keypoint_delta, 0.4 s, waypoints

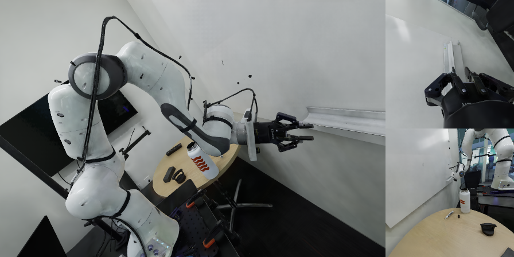R 163 417 522, 86 28 -43, -36 92 -13, 35. Camera 654, -23 36 90, 84 54 0

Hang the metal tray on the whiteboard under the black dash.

R581525460504490510512482505
